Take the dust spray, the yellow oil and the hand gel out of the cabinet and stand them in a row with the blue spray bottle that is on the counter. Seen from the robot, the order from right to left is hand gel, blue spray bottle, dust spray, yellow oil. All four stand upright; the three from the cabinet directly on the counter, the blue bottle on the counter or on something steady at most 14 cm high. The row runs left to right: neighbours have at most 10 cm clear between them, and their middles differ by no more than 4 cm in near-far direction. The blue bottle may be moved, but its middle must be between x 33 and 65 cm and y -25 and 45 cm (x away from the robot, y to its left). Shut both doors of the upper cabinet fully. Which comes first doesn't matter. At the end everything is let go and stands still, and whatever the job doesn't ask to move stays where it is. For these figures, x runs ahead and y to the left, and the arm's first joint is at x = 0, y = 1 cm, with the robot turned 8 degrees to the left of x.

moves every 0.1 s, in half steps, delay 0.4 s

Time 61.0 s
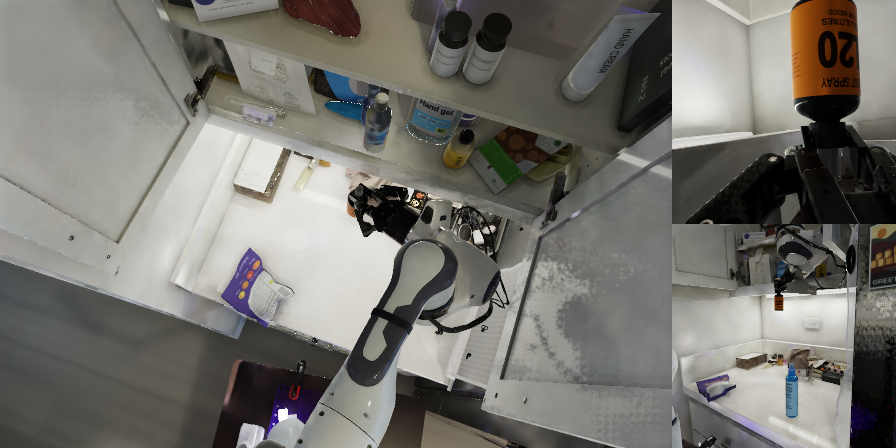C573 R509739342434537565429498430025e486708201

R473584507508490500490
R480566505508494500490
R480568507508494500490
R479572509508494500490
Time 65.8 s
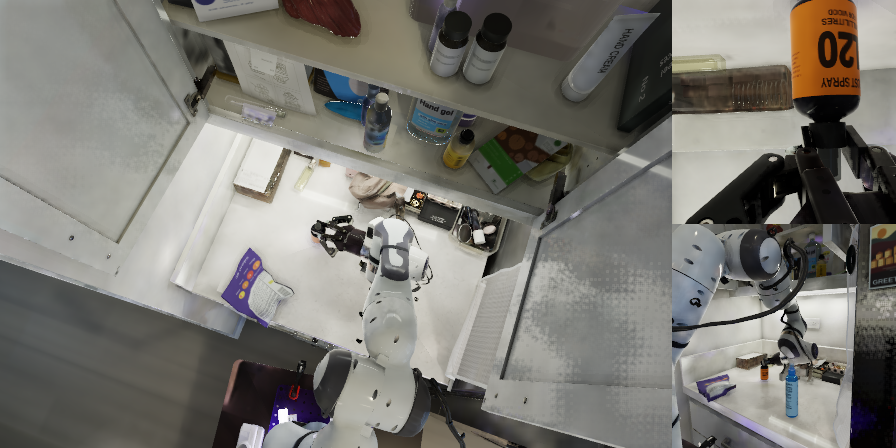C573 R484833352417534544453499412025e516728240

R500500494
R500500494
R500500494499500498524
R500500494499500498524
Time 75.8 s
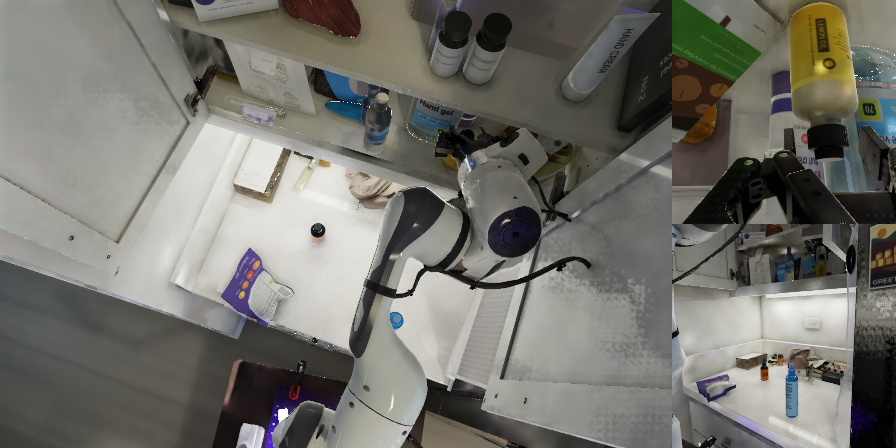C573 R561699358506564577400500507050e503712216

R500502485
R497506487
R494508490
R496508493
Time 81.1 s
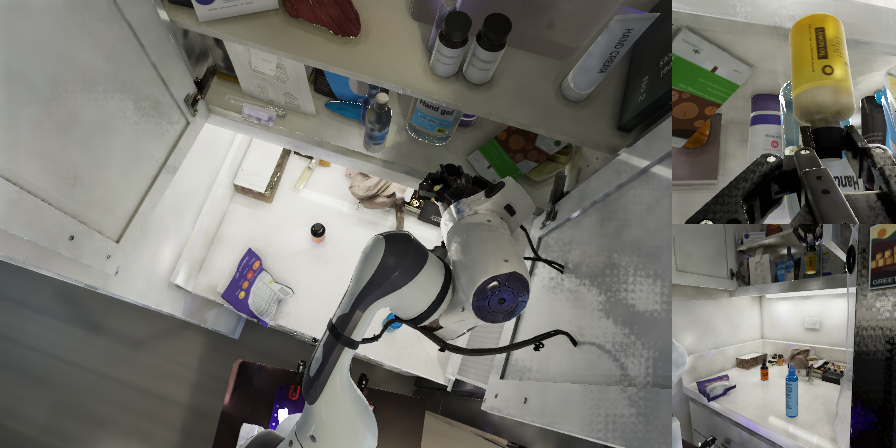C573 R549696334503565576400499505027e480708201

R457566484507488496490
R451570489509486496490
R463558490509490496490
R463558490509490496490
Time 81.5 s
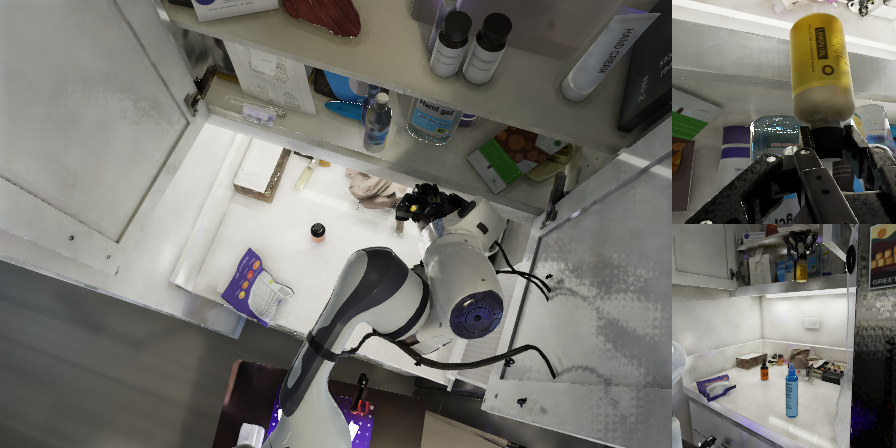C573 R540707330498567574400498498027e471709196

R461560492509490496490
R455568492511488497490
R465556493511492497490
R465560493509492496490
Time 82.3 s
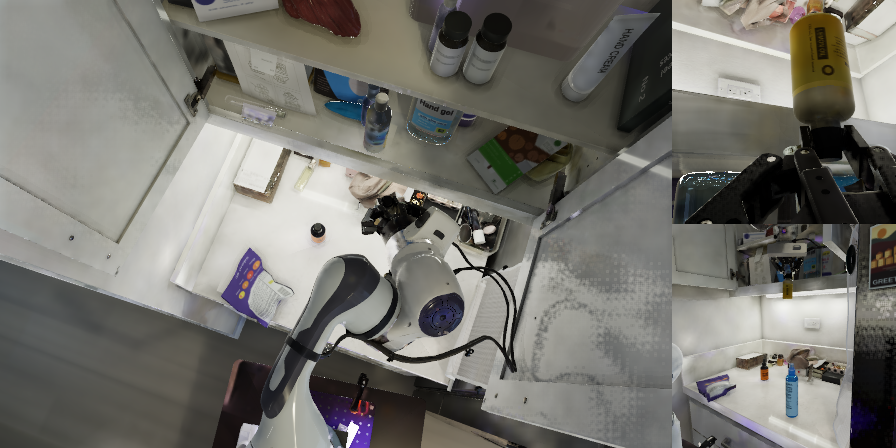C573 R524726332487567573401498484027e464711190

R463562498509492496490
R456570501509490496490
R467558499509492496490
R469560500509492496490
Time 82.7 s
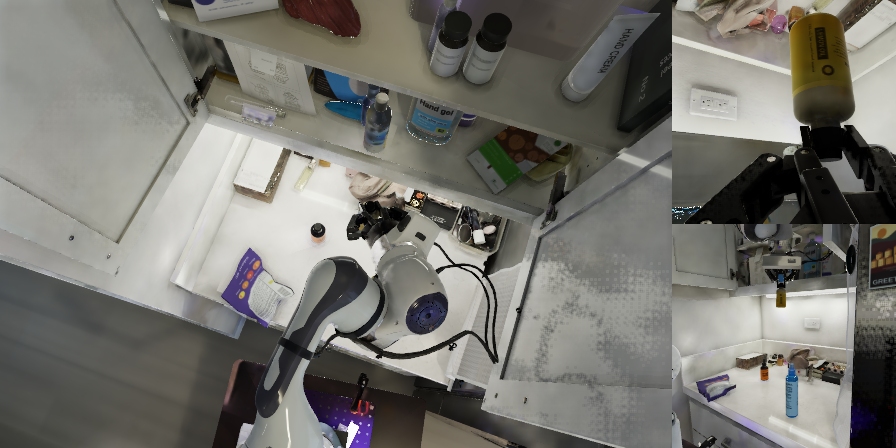C573 R516735332481567572403497477027e463711187

R468562502511490497490
R462570504511490497490
R472558505509492496490
R471560507509492496490
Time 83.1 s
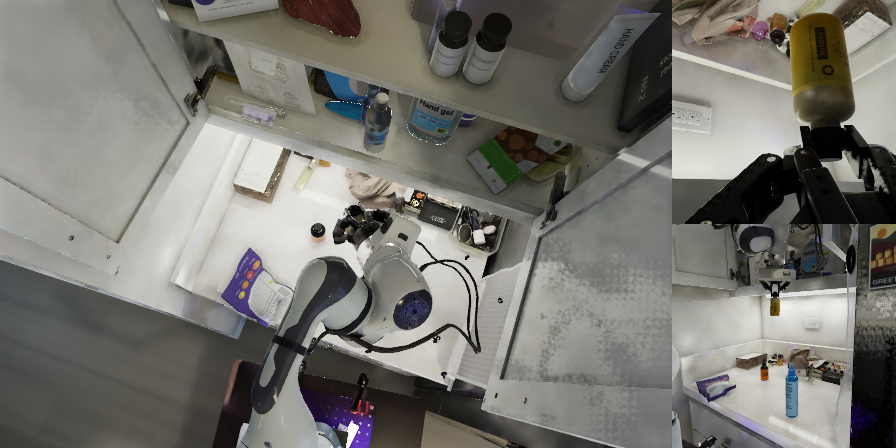C573 R508745334476567570405497470027e462712186

R470564511509490496490
R467572516509488498490
R477562515507492498490
R478564519507492498490
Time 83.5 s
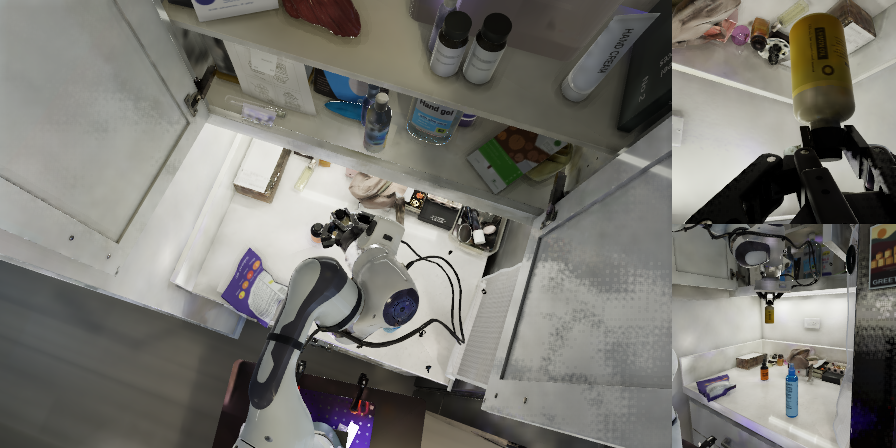C573 R500754335471567569407497463027e462712185

R476566520509490498490
R469574525509488498490
R478564519509492498490
R479566523507490498490
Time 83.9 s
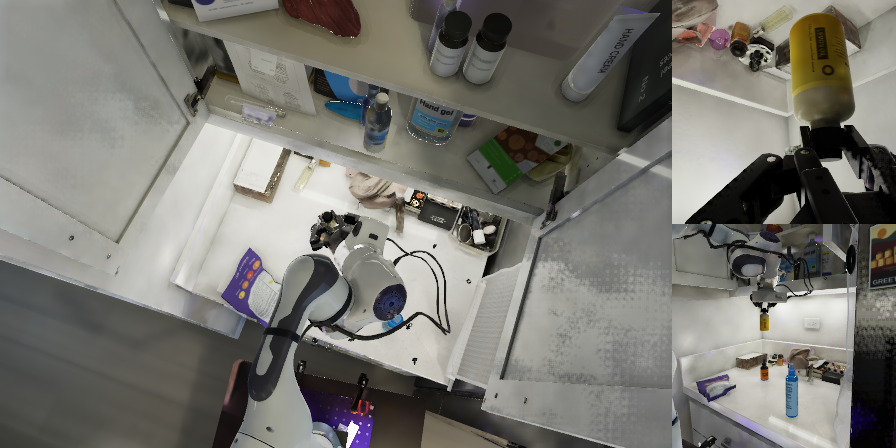C573 R493763337466567566410497457027e464711186

R479568525507490498490
R473576530507488498490
R483564526507492498490
R482568528507490498490
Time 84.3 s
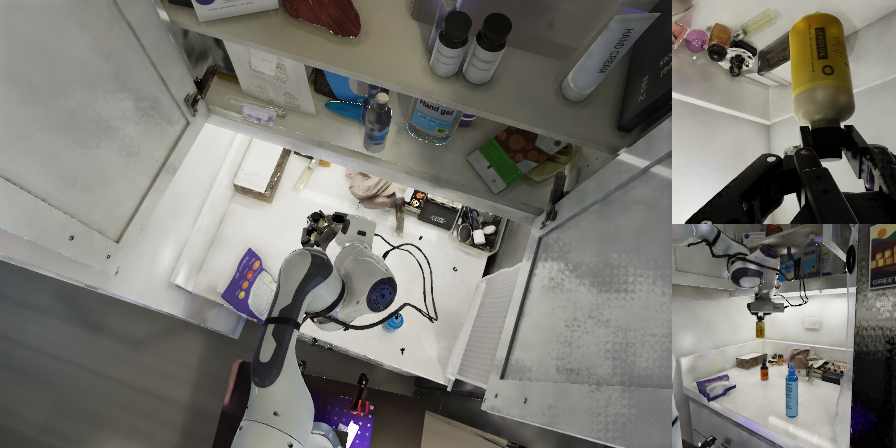C573 R485773339461566564414497450027e467710190

R480570534509490498490
R475576539509488498490
R484562537506490500490
R483562541506490500490
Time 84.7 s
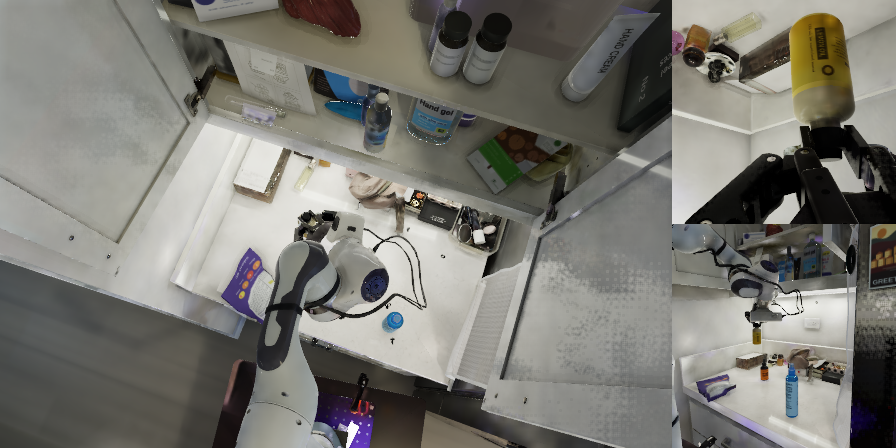C573 R479782343456566561418497443027e472709195

R484564545506488500490
R476572550509488498490
R484562543506490500490
R482566545506490500490
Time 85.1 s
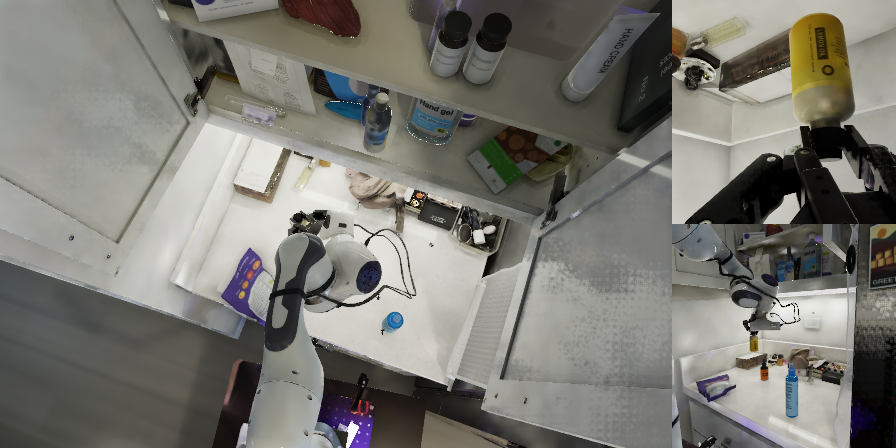C573 R473792346451566557423497437027e478709203

R481568547506490500490
R476576550507488498490
R482566543507490498490
R487574540505490497490
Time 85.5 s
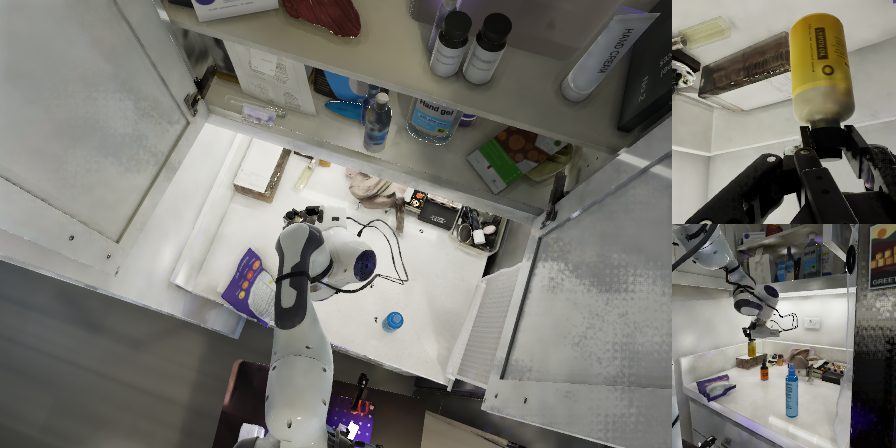C573 R467802350446565553428497430027e485710212

R490582537505490495490
R491586535505490495490
R496570530503494495490
R504564522503498495490
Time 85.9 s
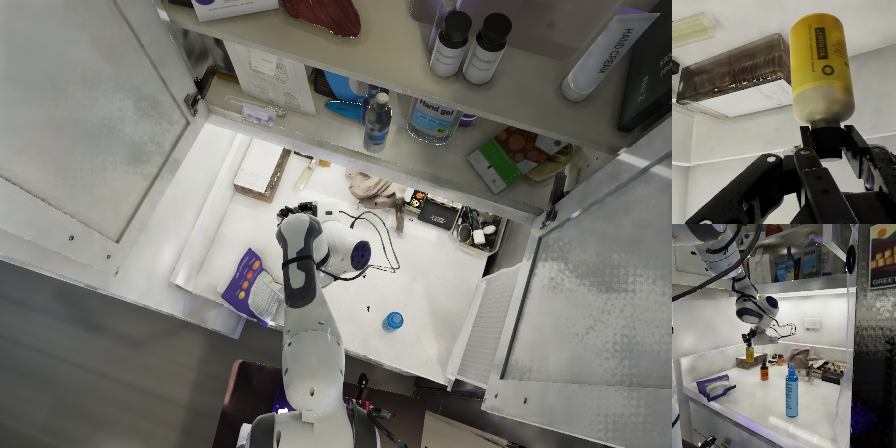C573 R462811355441564550433497426027e492713222

R510556517505500495490
R514552510506502493490
R514548508506502493490
R513542506503504495490
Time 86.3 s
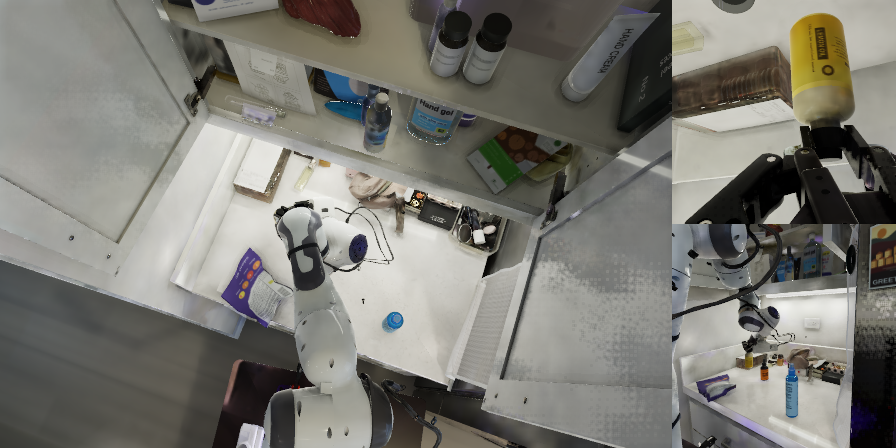C573 R458821359439564547437496422027e498717230

R513530506503504495490
R513526506505504495490
R514524504505504495490
R515526504505504495490
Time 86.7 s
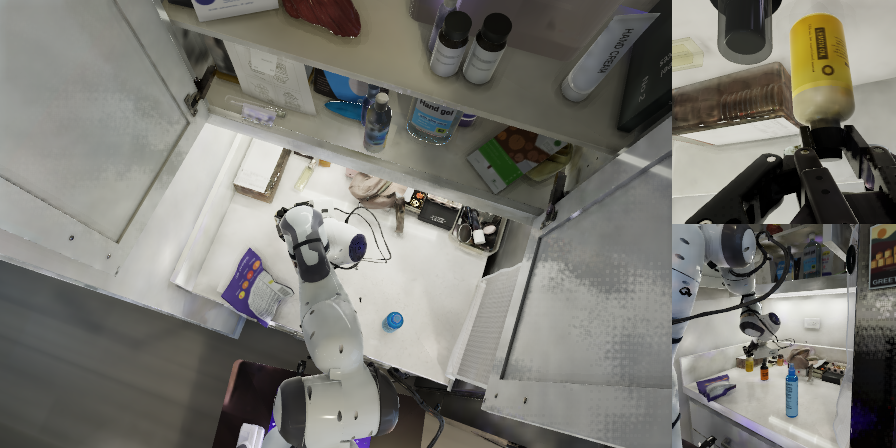C573 R458827359439564546438497422027e501719235

R514530502503504495490
R514528502503504495490
R514524502503504495490
R514518504503504495490
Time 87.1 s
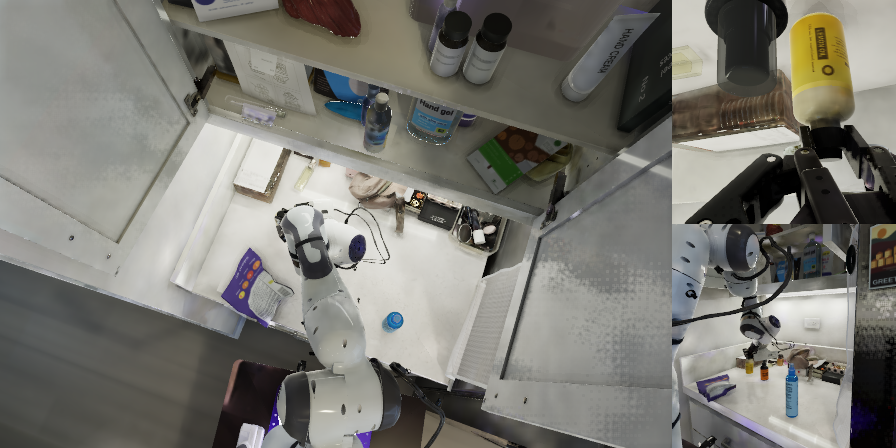C573 R458829360438564546438497421027e502721237

R515512504503506495490
R516510502505506495490
R516510500503506495490
R515510500503504495490
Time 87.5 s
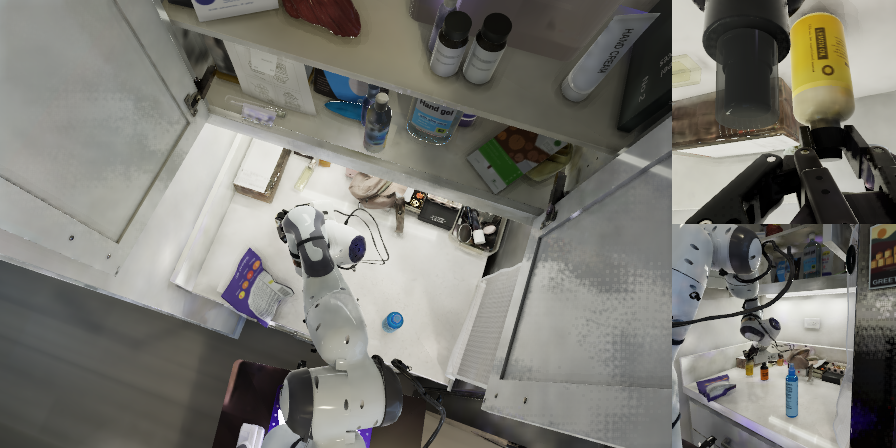C573 R458832360438564546438497421027e503722238

R511510497503502495490
R507508496
R506508493
R504504493
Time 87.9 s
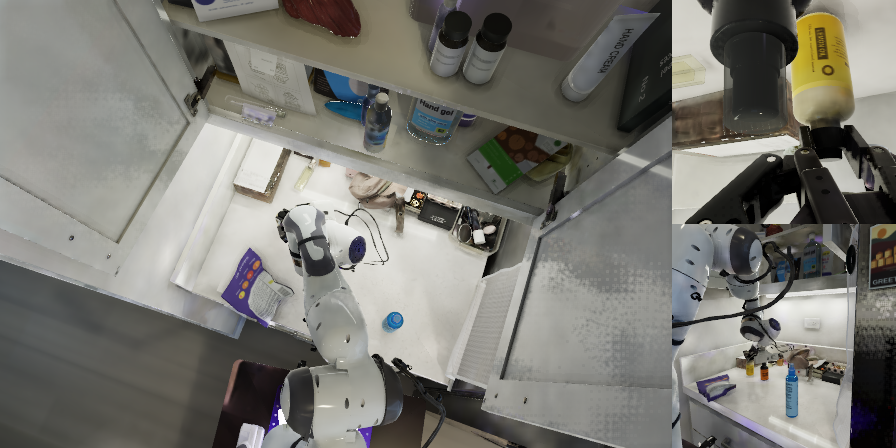C573 R459832360439564548437498422027e503722238

R502502494
hold
hold
hold
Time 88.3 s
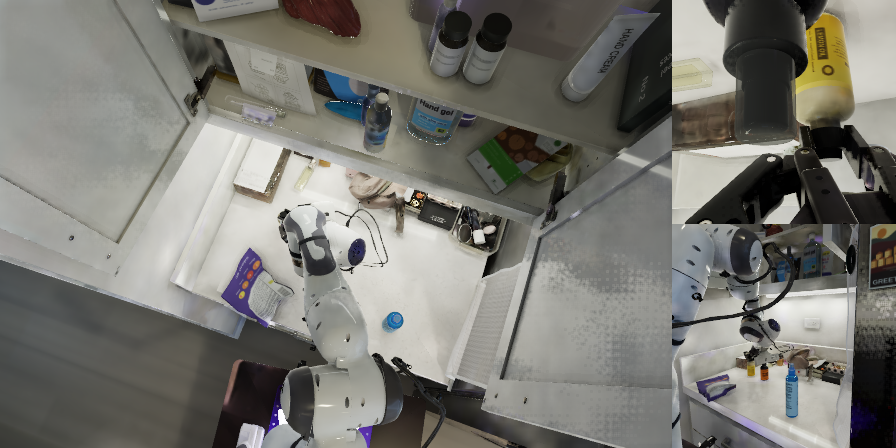C573 R460833360441564549437500423027e503722238

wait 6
R501498498498500499523
R501498498498500499523
R501498498500500500523
R501500498498500501515
R500502500498500501505
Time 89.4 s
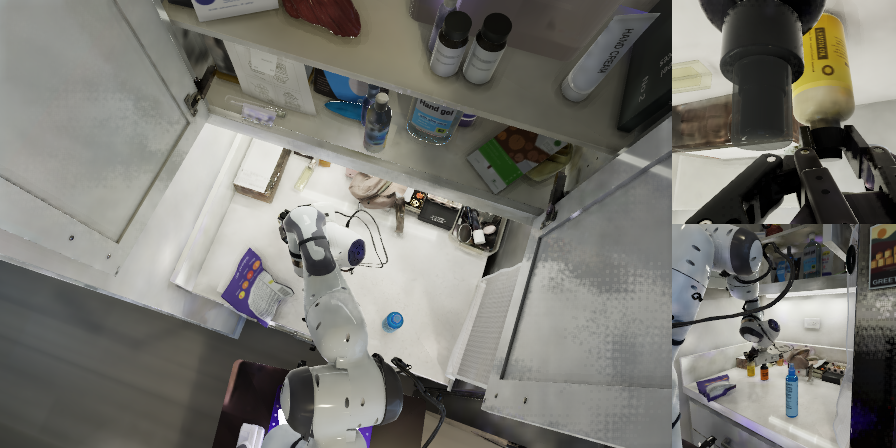C573 R460833360441564549437500422027e503722238

hold
hold
hold
hold
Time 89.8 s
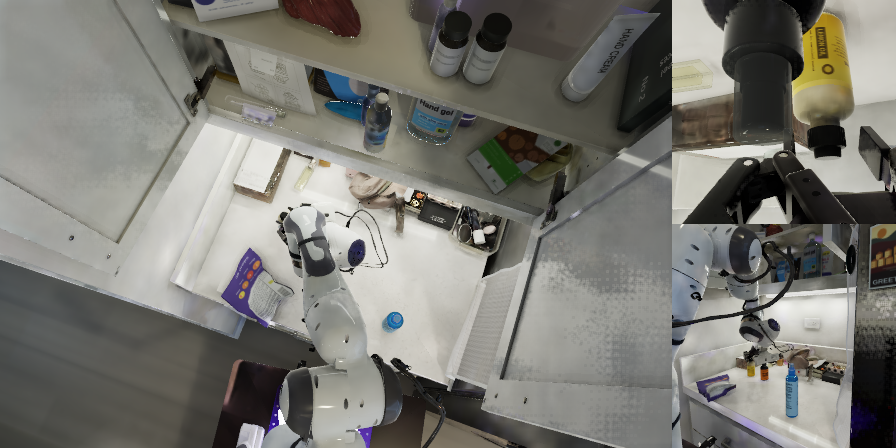C573 R460833360441564549437501423050e502722238

hold
hold
hold
R511472490
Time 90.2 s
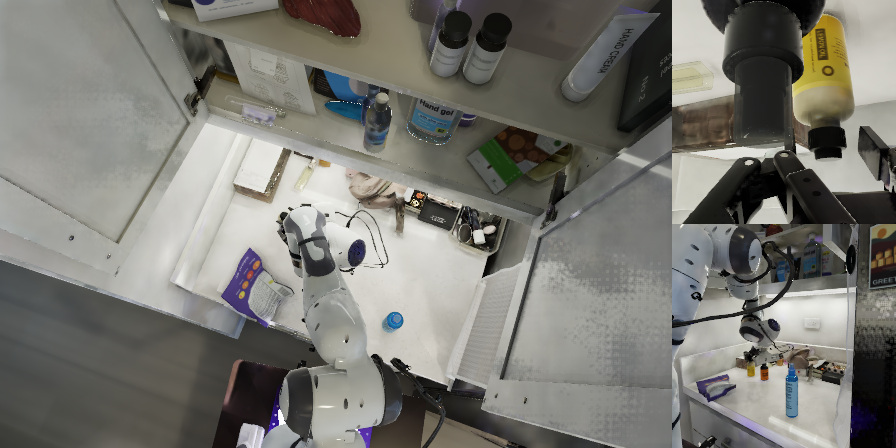C573 R460833360441565549436500423049e502722238

R524444480500502500500
R550414460501508498500
R571396436499514498500
R578408419497518495500
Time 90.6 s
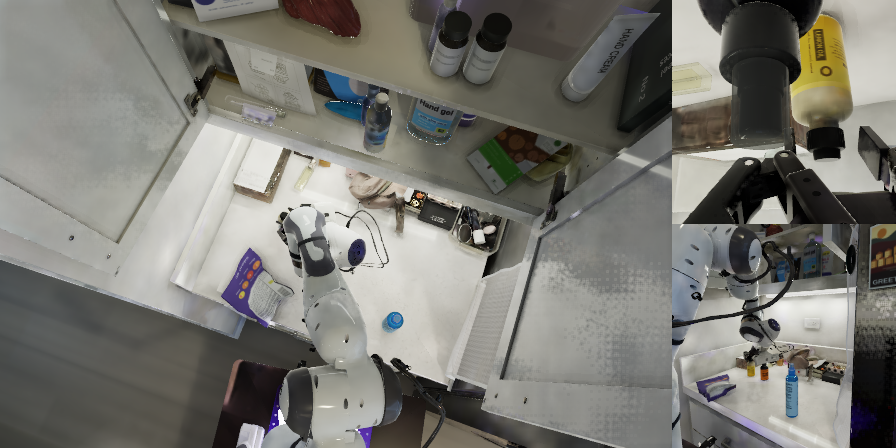C573 R460833360441565548437499422049e502721236

R578426411495522495500
R570442409495524495500
R548464430497518495500
R547468434497520497500
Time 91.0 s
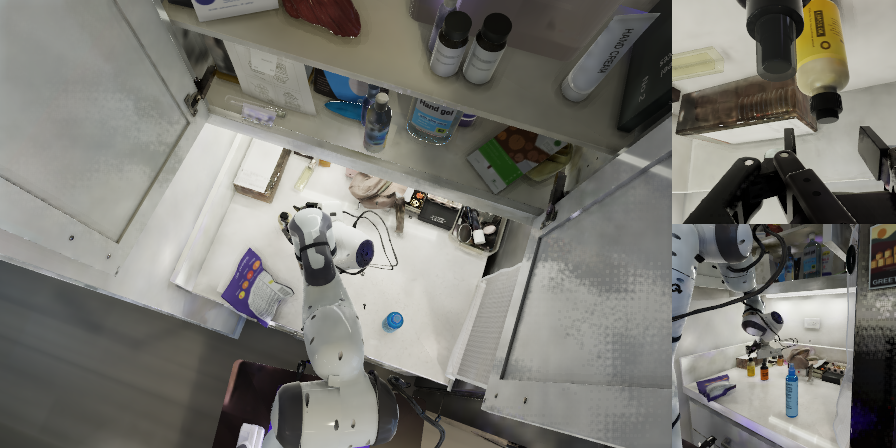C573 R468821356442564550433499425049e497716228

R553470435497522497500
R562466430497524497500
R550472445499518498500
R551470441499518498500
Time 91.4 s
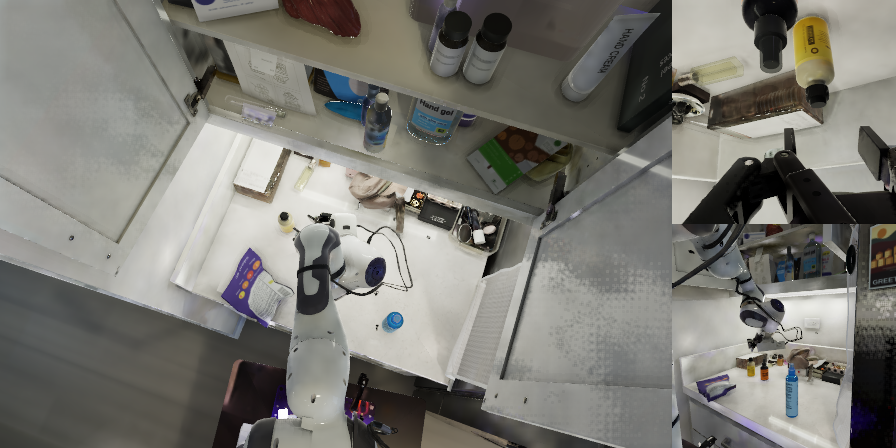C573 R477813346449567554427499432049e488710214

R552470437498520499500
R562468432496522499500
R548476445499518498500
R551478441499518496500
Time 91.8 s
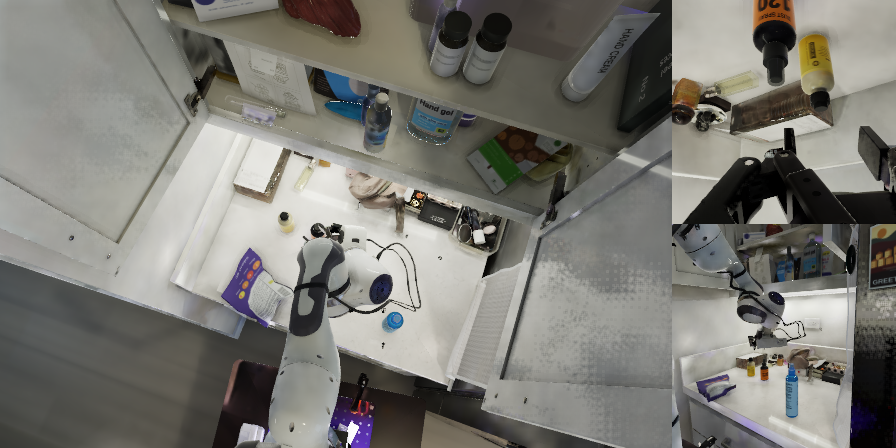C573 R485809339455569557421498439049e480708204

R553482433497518495500
R563482426495518495500
R551488439497514495500
R552488437497514495500
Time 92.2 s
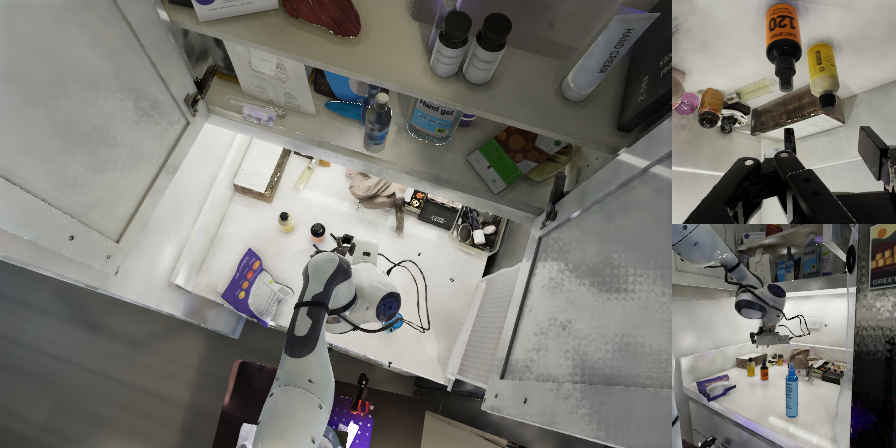C573 R492804331461570560415498447049e473709196

R555492434497514495500
R563492426495516495500
R551494441497514497500
R552496437497514495500
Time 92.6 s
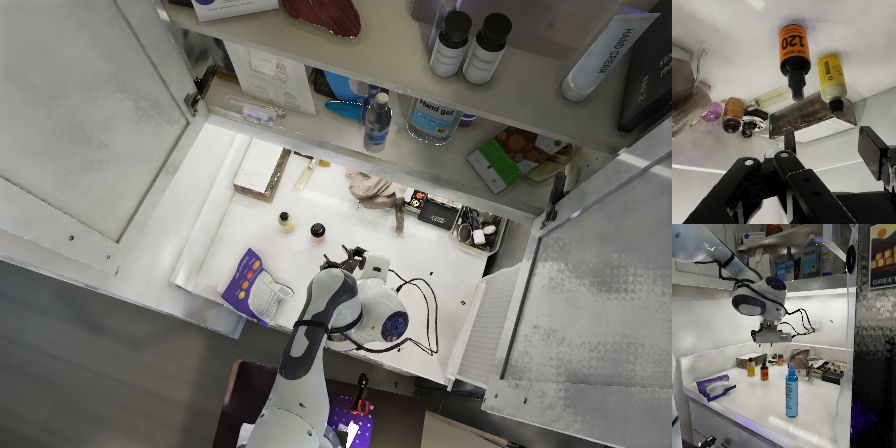C573 R500801323466571562411498454049e467710188

R555496434497514495500
R564498424495514495500
R551498441497512495500
R551498439497512495500
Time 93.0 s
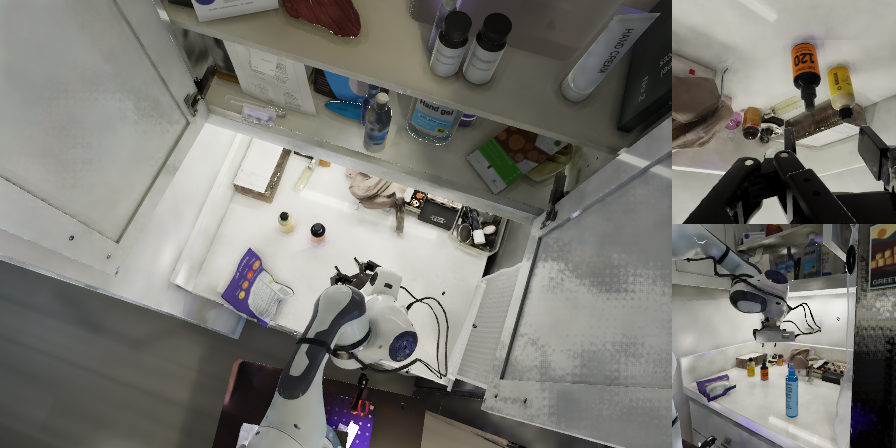C573 R507800314471572563408497460049e461713183

R553500435497512495500
R563502426497514495500
R551502441497510495500
R551502439497510495500
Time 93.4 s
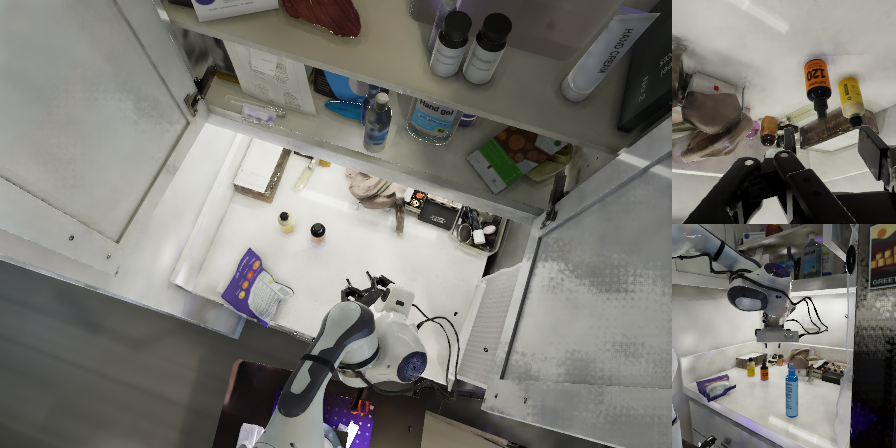C573 R515799305475573564406498466049e457715178

R554504436497510495500
R563504426497512495500
R551504441497510497500
R551504439497510495500
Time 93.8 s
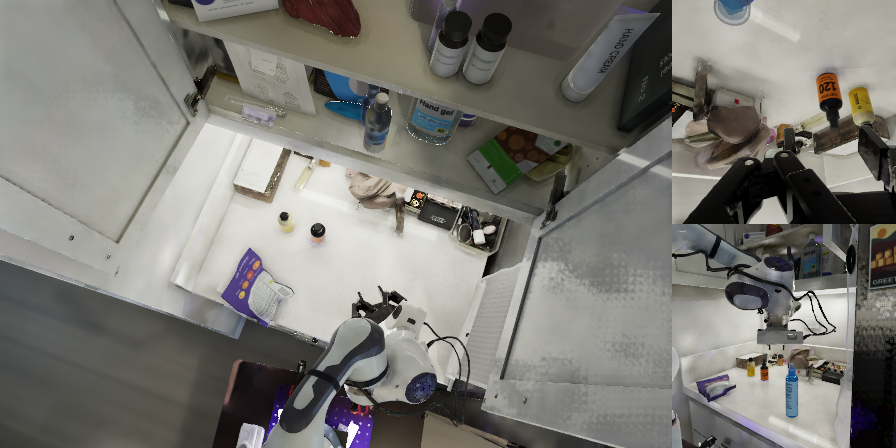C573 R522798296479574564404498471049e452718176

R551506439497510495500
R554506438497510495500
R551506441499508496500e472510526
R538504460499504496500e477506525
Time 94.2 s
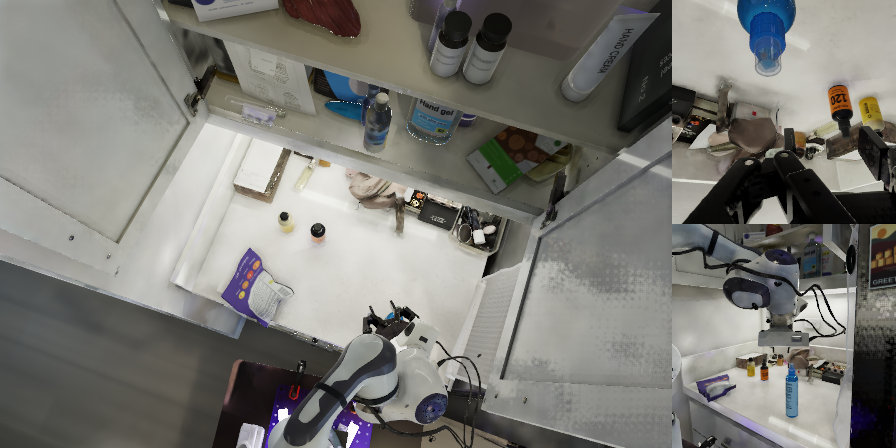C573 R529799287483575564403498476049e449719175

R532504465500502494500
R531506469498502493500
R531506469500500494500
R529506470500500494500
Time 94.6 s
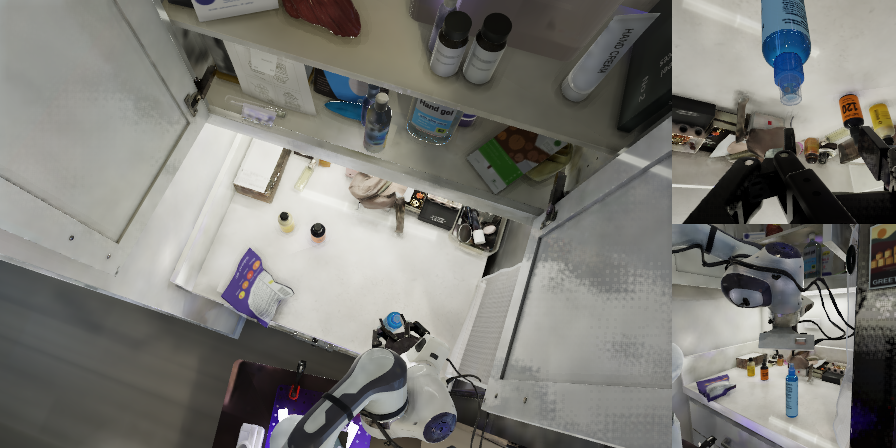C573 R535799279486576564402497482049e447721175

R528506474500500494500
R525506476500500492500
R525506478500498492500
R525504478500498492500
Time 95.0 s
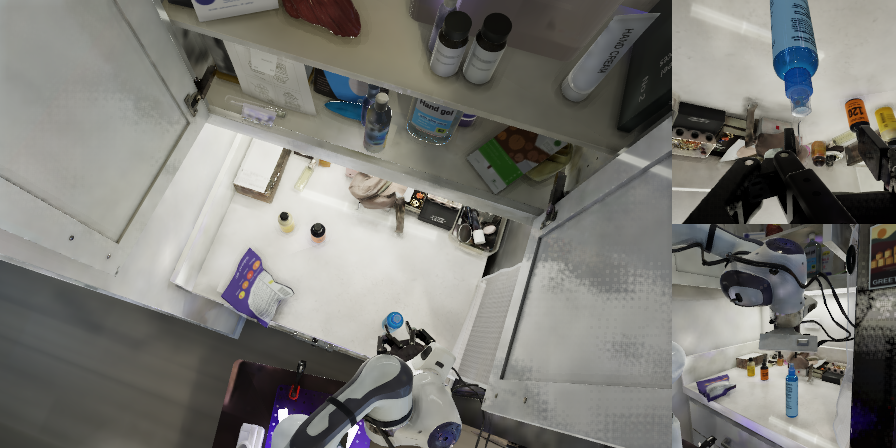C573 R538799276487576564401497484049e445721177

R522504479500498494500
R519504484500498494500e489500526
R516504488500498494500e491500525
R515504492500498492500
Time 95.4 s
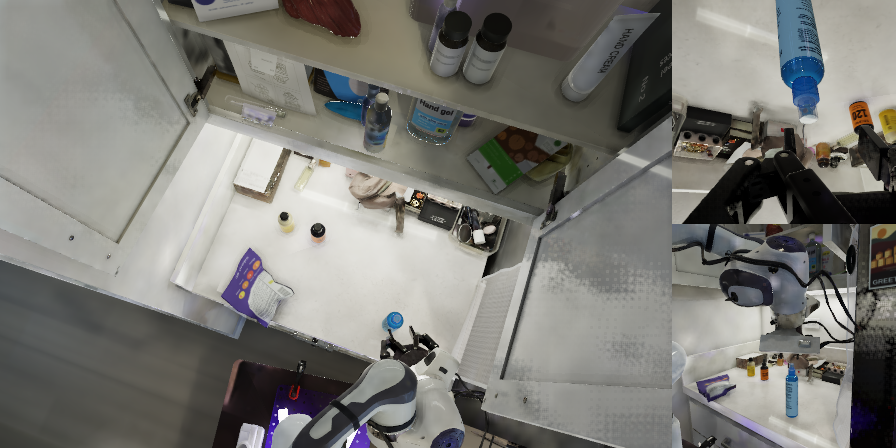C573 R540800273488576563401497485049e445721177

R514504495500496492500
R512504495500496492500
R512504495500496494500
R511504497
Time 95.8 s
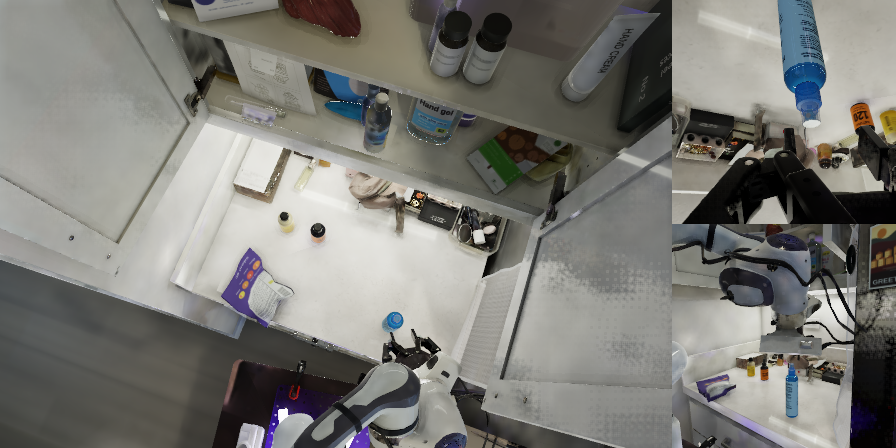C573 R541800272488576564401497486049e444721178

R508502500
R505500503
R502498507
R500498506
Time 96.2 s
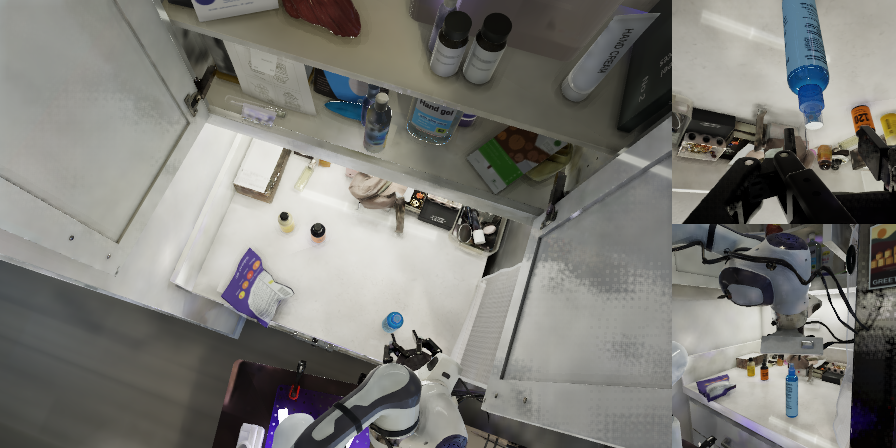C573 R542800271489577563401499484049e444721179

R501498504
R501498504
hold
hold
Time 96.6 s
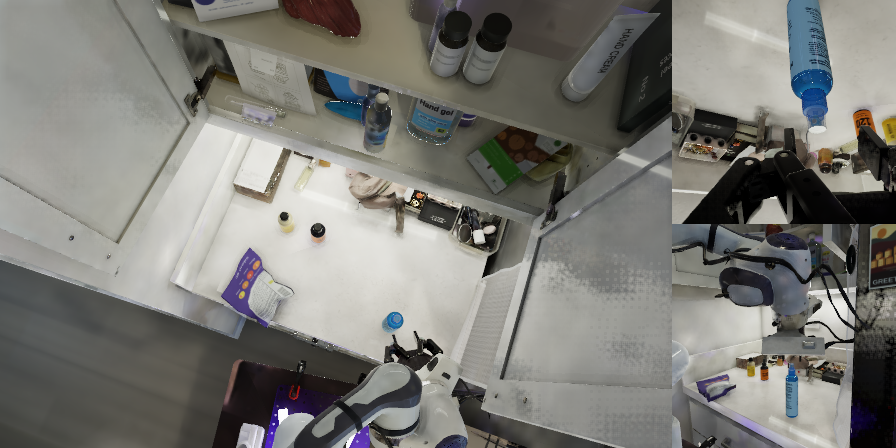C573 R542800271490577563401500484049e443721180

R495522519
R489546534
R492544531
R494556531
R496554532
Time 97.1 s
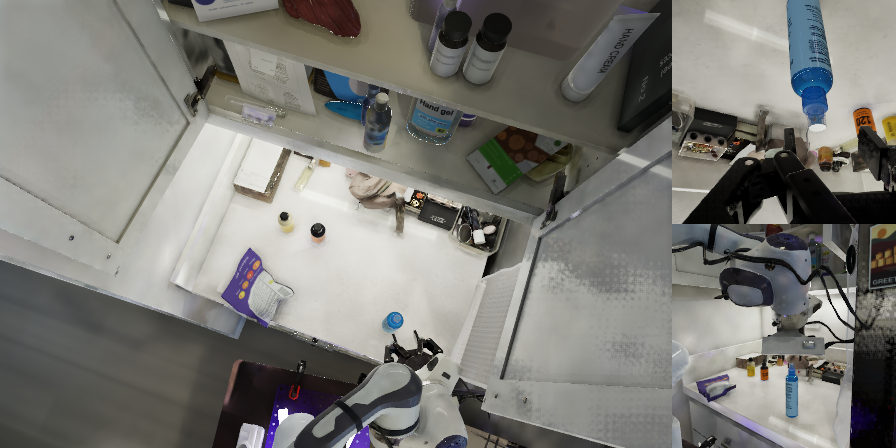C573 R542800271490577563401500484049e444721180

R496554532
R496544524
R499538518
R502532517499502496500
